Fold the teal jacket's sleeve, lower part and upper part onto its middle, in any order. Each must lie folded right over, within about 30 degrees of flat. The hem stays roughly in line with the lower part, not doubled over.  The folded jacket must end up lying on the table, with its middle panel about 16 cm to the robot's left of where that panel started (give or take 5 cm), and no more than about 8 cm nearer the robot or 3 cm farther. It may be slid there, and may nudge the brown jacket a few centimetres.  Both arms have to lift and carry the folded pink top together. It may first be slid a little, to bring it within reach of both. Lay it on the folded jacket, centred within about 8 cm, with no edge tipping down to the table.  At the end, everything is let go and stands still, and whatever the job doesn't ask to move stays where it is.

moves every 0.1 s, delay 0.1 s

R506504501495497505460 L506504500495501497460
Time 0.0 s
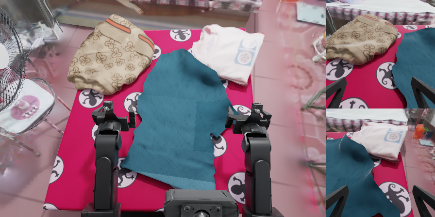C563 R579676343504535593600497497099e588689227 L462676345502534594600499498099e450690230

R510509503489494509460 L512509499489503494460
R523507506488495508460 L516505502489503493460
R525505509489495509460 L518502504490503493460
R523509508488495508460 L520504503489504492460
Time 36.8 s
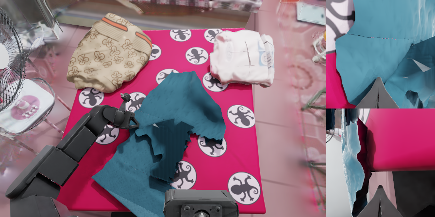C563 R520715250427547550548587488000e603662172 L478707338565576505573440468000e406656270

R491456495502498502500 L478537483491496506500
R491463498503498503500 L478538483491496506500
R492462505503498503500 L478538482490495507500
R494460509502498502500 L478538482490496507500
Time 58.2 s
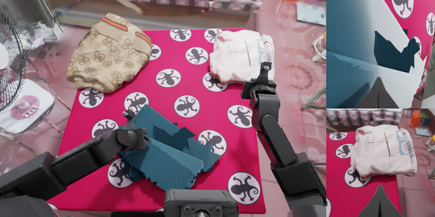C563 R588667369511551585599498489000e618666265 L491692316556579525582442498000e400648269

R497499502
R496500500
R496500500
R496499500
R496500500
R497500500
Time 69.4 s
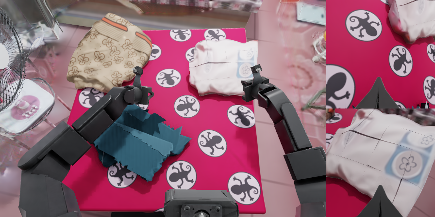C563 R588686378471556578592493538000e625659267 L495690367558568545581457460000e415649288

R552492508504501498500 L525500527508503505500
R552491510504501498500 L525500525507503505500
R550493512503502497500 L525501526508504504500e529499519
R547491515504502497500 L525503526509504505500e530499519
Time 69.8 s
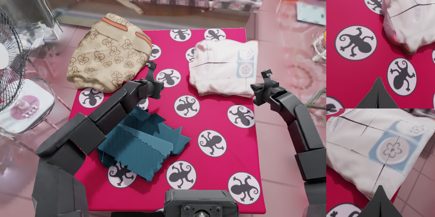C563 R601692377468556577590492543000e630655266 L507691377557565550580469449000e428649297

R544489516505501497500 L523505526507501504500
R540498517504500497500 L522502528508502504500
R538502520504500497500 L523504528509503505500
R535502522504502497500 L521508525507503506500
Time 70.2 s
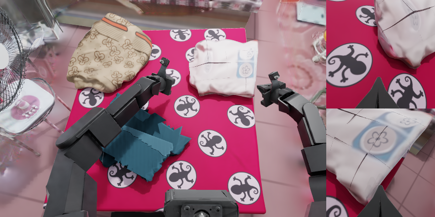C563 R609697380465554576587488549000e630651270 L518694387556561556580478444000e440648303

R527499523504502498500 L517511521507503505500
R515498523503500499500 L510510520507502505500
R510494523503500500500 L505510516505501505500
R513490521504501500500 L504506514505501504500
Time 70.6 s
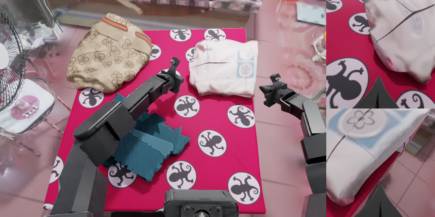C563 R612704384463554575585487551000e628647277 L525699393556558559578487439000e450646308

R516487517503502499500 L504501512504501503500
R514487516503502499500 L503500510504501504500
R510484517505501499500 L502500509505502504500
R508483518504501499500 L502500508505502503500
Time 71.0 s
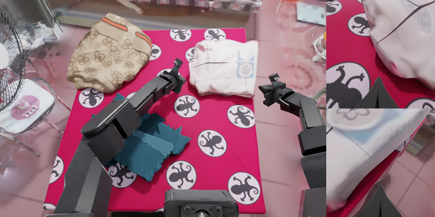C563 R613707386463554575584486552000e625645283 L527702395555557561577492437000e456645309

R509483517504500499500 L502500508505502503500
R510482517505500499500 L502499508505502503500
R511483517504501499500 L502498509505502503500
R510483515503502500500 L501496507503501503500
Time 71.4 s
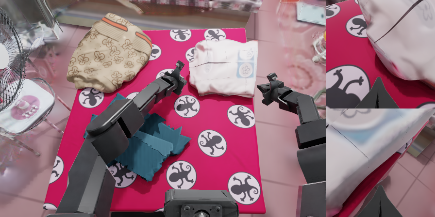C563 R613708387461554574582484555000e623643287 L528705396556554563576498435000e459645310

R510480514504503500500 L499495506
R510478513505502500500 L500492505
R510478512505501500500 L500492505
R510479512504502500500 L500491505
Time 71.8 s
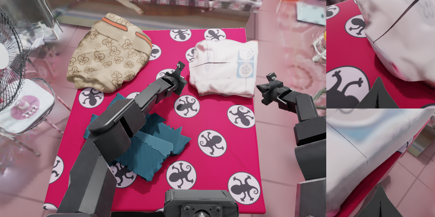C563 R613709388461555574582484555000e622642289 L528705396555555563576498435000e460644310

R511479512504502500500 L500492505
R508481510504501501500 L501493504
R507489506 L500496502
R505497501
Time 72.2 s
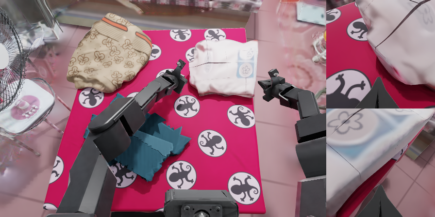C563 R614704391461552576583483554000e622640290 L528703398555554564576500435000e460643311

R503499500
R502499500
R502499500
R502499500
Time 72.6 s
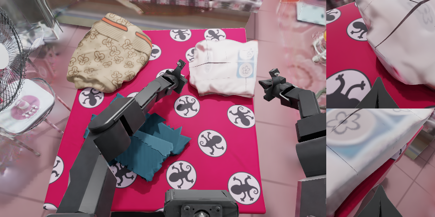C563 R614704391461552576583483553000e622640290 L528703398555554564576500435000e460643311

R501498501
R501498501
hold
hold
hold
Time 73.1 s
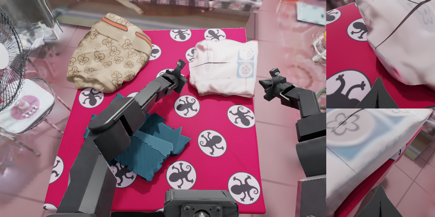C563 R614704391461552576583483553000e621640290 L528703398555554564576500435000e460643311

hold
R487505502 L509503492
R473509504 L516506484
R465506503501497502500 L523504481500503498500
R460505501501494504500 L523507481499505497500
R467504499500495504500 L514507486499504498500
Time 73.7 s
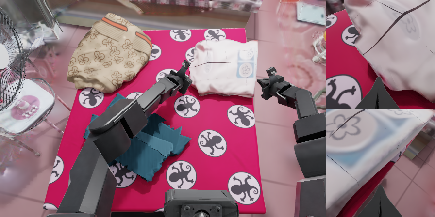C563 R610704393462552577583481553000e621642289 L533701395556553564575500434000e460645310

R474503497500496503500 L513504487499503498500
R474503486501496503500 L508506480499502499500
R472504476501496503500 L504507471499503499500
R469503466501492502514 L502508462499507499514
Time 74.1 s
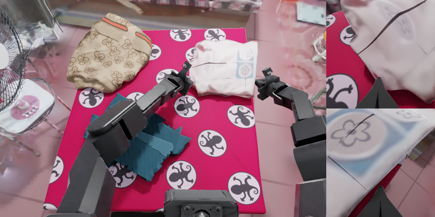C563 R607705389462552576583482553000e623645285 L533701392556552564575501434000e456646309

R470500464500490501508 L498507460499509500507
R471497465500487500516 L497506460500514502511
R472497467499484499510 L498506460500519504505
R475496470498483498522 L496505464500520505515
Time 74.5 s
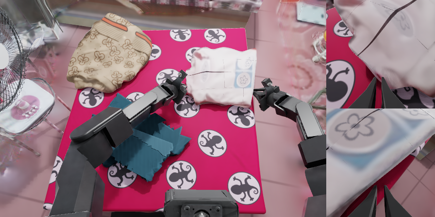C563 R604705376455555570576482563016e630648274 L528702380564554555563504423011e444648305

R476495473498482497517 L496503468501521505512e481494497
R474499473498481497523 L495503473502521506517e486491500
R474499477498482498516 L496501477501519505512
R477498486499488499509 L499502484500512504507
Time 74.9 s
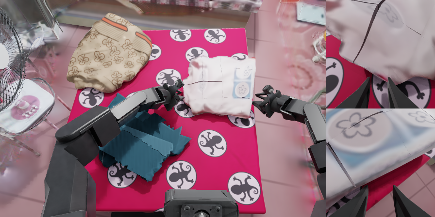C563 R602704366445561557560482578044e634644271 L524702370572559536538510408030e437644305

R477495492500487499517 L500503487501512504512
R477495489499484498516 L500502485501517504511
R478495494499489500509 L500503491500511503507
R478497496499489500516 L502503494500511504512
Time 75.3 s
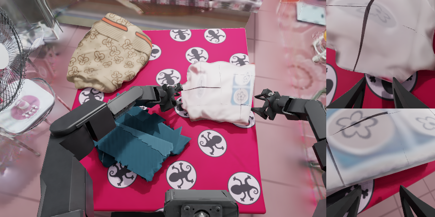C563 R600703363441565548549481585059e635640273 L522702367574563526522514403041e437638308

R478497495498484498516 L504503490501517505512
R478495501498484498521 L507501494502518506516
R478496505498486499514 L509502496501517505510
R477499506498489500515 L510502500500512504511
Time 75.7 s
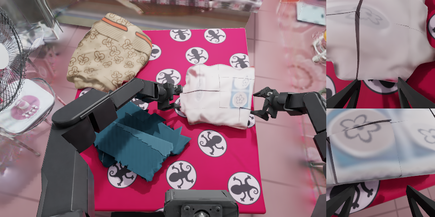C563 R599702362437569535531481593085e634636279 L522701364573567509496518402059e441632312

R477500507499491500510 L510502502500508503507
R478500506499492501506 L509501501501506501500
R478500504499494502500 L508501500500503501500
R479500503500497502500 L508501498
